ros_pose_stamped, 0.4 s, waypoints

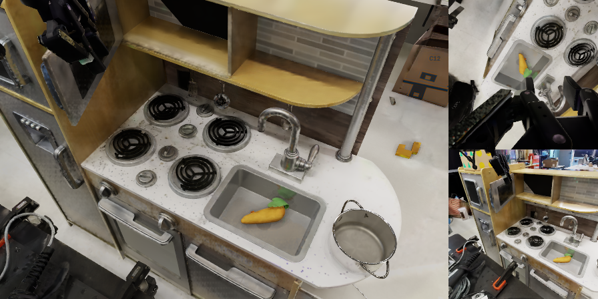R 527 54 490, 19 -24 -95, 82 58 2, 38. Camera 220 -361 832, 56 34 -76, 52 -85 0
pose: {position: {x: 0.5268, y: 0.0543, z: 0.4898}, orientation: {x: 0.455, y: 0.877, z: -0.064, w: 0.144}}
gripper: {position: 0.0377}

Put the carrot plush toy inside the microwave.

pose: {position: {x: 0.6047, y: -0.0483, z: 0.3861}, orientation: {x: 0.431, y: 0.885, z: -0.077, w: 0.158}}
gripper: {position: 0.0378}
